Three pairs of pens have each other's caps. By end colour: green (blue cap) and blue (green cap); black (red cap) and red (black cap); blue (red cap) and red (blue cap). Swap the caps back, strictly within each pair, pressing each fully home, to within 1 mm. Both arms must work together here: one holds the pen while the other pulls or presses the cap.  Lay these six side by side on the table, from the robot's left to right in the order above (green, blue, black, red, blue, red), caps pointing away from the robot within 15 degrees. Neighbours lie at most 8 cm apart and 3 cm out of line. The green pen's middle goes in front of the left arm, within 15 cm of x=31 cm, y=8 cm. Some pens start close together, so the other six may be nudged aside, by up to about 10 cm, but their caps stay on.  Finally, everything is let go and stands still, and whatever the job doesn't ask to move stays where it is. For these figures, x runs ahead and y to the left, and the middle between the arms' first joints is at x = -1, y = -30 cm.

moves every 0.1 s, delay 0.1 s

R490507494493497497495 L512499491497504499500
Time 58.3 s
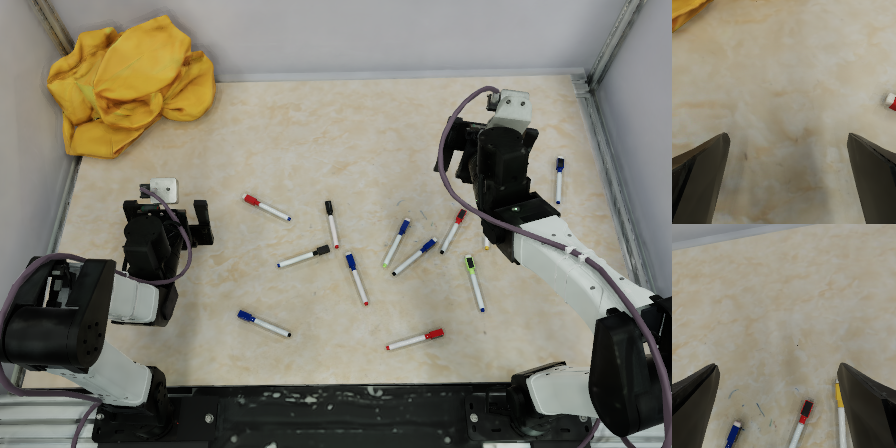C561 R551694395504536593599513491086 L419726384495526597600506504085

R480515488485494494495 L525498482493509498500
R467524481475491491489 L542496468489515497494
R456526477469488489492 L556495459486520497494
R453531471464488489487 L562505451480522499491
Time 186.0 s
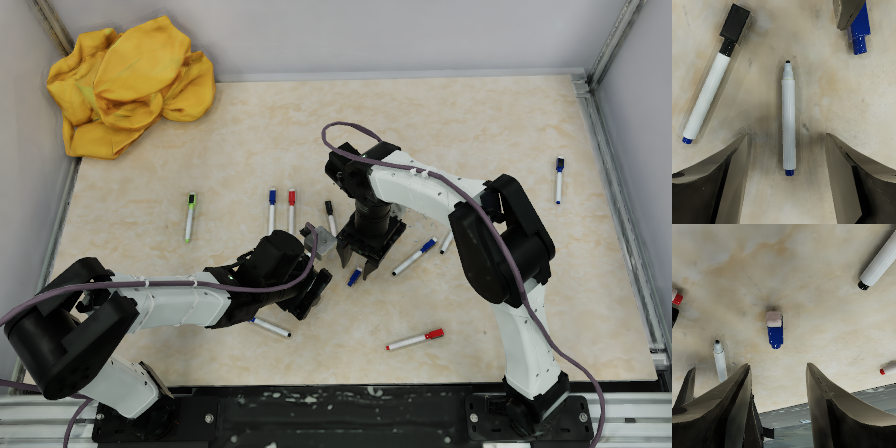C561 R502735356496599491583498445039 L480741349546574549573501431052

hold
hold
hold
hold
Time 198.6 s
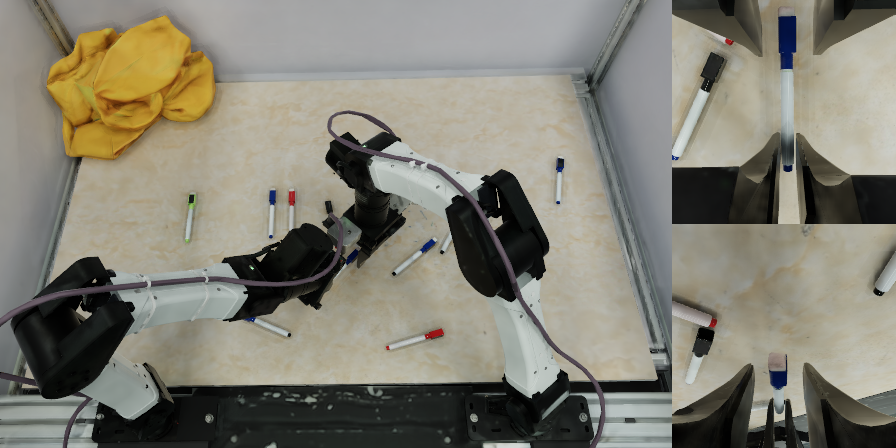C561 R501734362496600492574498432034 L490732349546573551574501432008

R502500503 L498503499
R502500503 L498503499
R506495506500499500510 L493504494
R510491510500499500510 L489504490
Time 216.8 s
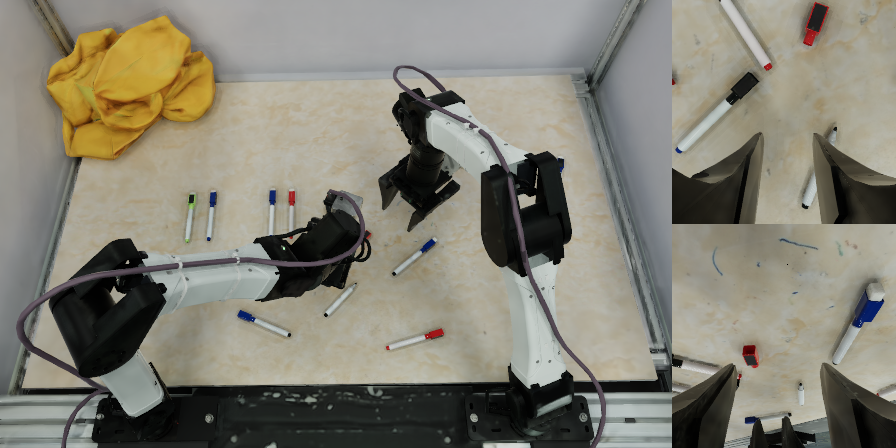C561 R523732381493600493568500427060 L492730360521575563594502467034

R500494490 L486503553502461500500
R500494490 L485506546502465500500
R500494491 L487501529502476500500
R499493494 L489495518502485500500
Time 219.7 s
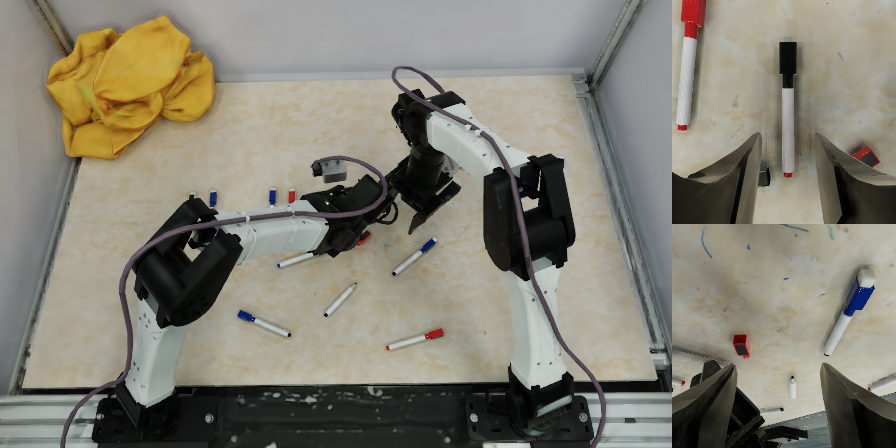C561 R523730379493599492570499429060 L491738380487573567598501519036

L499513494
L499513494
L499513494
L499512494
L499509495
L499506496
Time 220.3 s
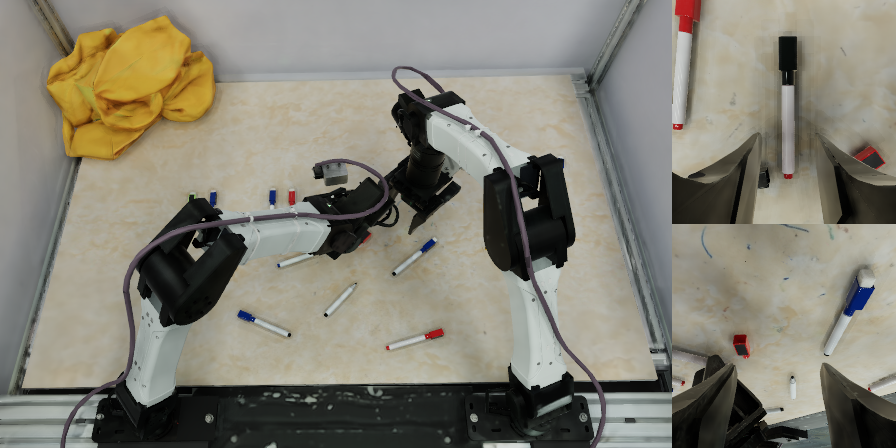C561 R523730379493599492570499429060 L491740379486573566598502518036

L498503498
hold
hold
hold
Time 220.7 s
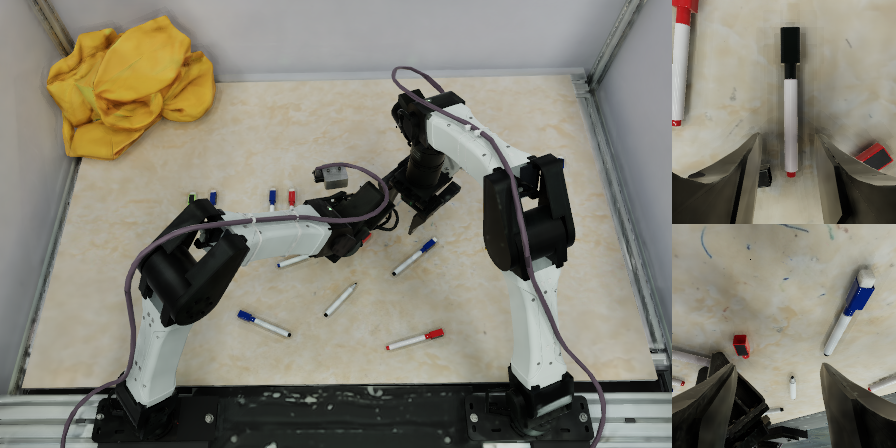C561 R523730379493599492570499429060 L491742378486574566598503518036

hold
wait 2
L500499500500500500464
L500499500500500500464
L500499500500500500477
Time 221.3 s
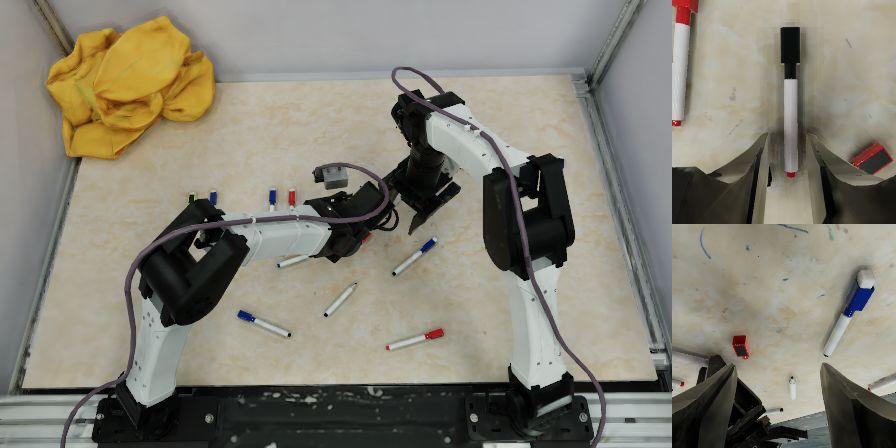C561 R523730379494599492570499429060 L491742378486574566598503518016

L500499500500500500493
L500499500500500500493
L500499500500500500493
L500490500
L500481500
R489501493500498500500 L500472500
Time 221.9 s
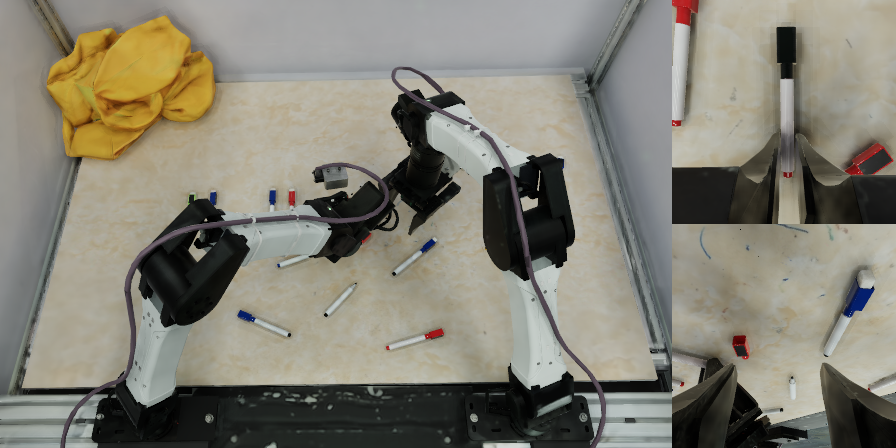C561 R523730379494599492570499429060 L491742378486574566598503518008

R477502486 L501462501
R466503479500496500500 L503459494501508499493
R461501477501497500500 L506459488503516497493
R473498487 L506464475503528496493
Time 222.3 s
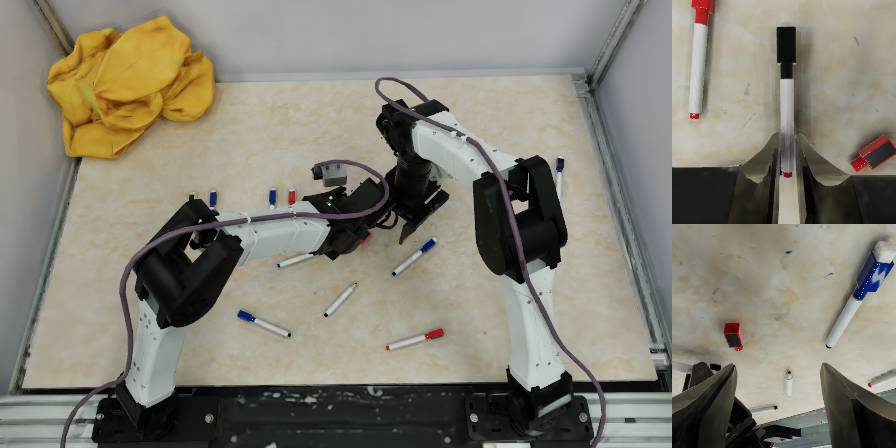C561 R517732373495599490574497433060 L489737377485574565598506517008

R487496497503502501500 L506474463501537497493
R497495505503504501500 L511483460501544497493
R501494507503504501500 L516486462501547495493
R502493507503503501500 L519491462502549494493
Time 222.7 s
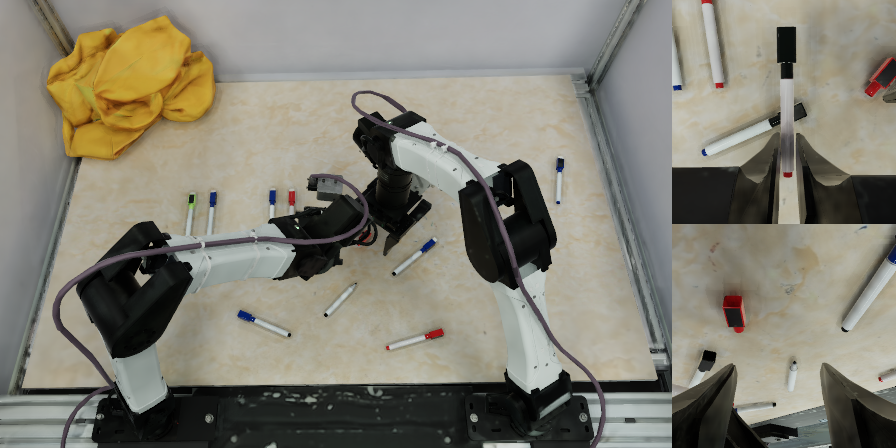C561 R511733369496599489576496435060 L486732365503575567599507488008

R502493507502503501500 L521494462502550494493
R502493506502503501500 L522496466502546493493
R502494506502502501500 L523497469503542493493
R495496499 L523494481503531493493
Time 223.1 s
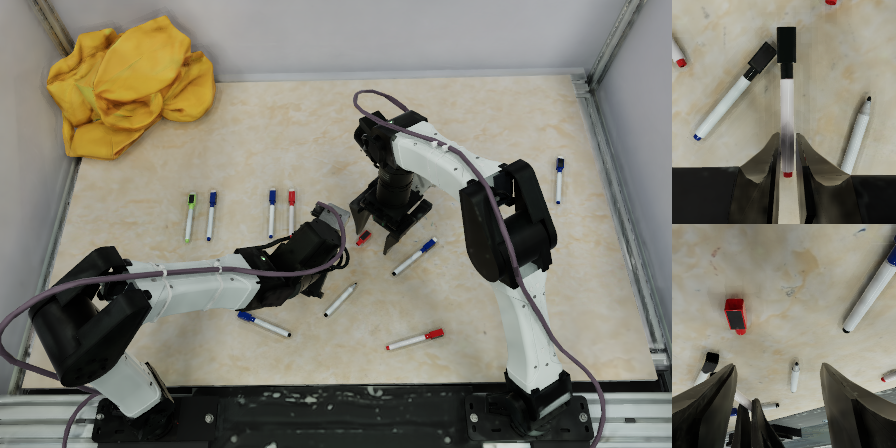C561 R511733370495599489574496433060 L485735353529576558587505450008

R487499492 L521490490503521493493
R478502482 L521486497503514493493
R472505474 L518486499502509493493
R469504472 L515488499502508493493
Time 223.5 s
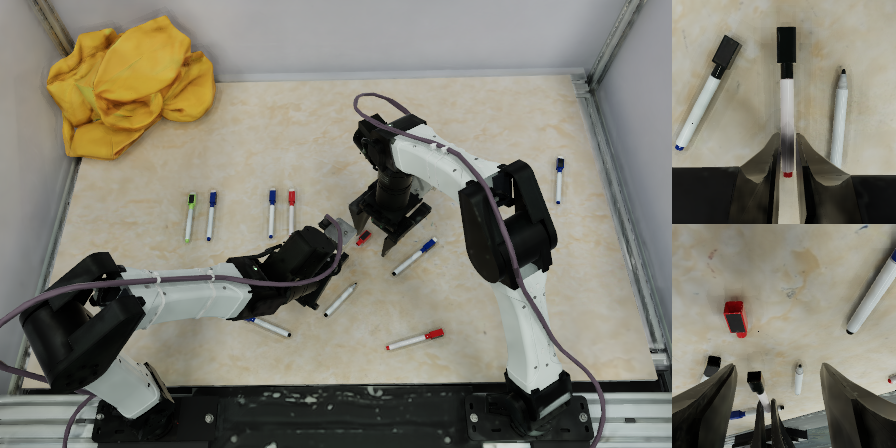C561 R509735368495599490573496432060 L487736350539576552577504437008

R471503477 L514488499502507494493
R481500487503500501478 L512489500502505494493
R489497495502501501478 L508492500501503496493
R495495498502501501484 L504496500
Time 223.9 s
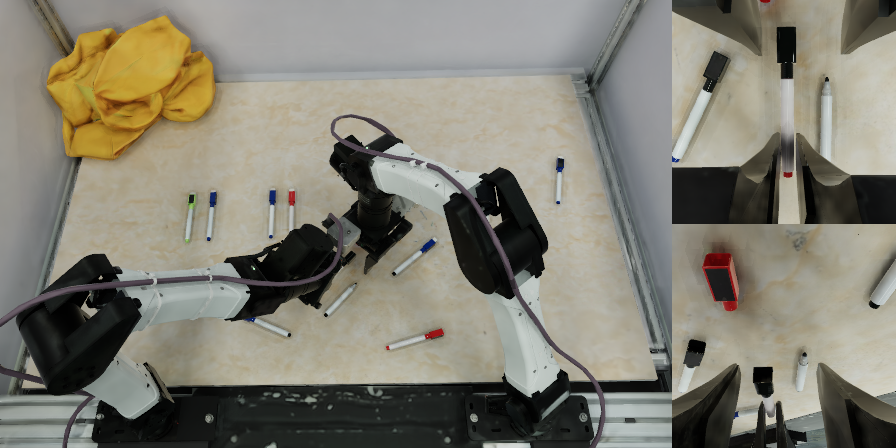C561 R502737361496599490574496433047 L490733350545573551574501433008

R497495499
R497495498
R497495498
R498496497
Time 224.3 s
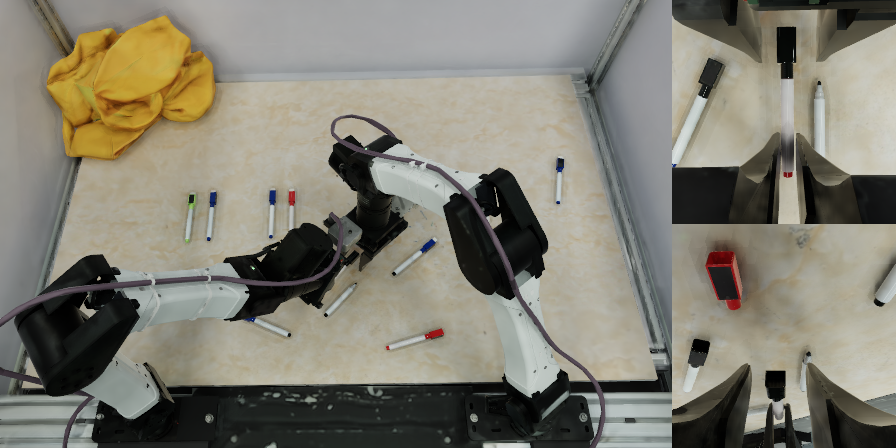C561 R502737361495599491573497431038 L490733349547572551573500432008

R498497497
R499500497
hold
hold
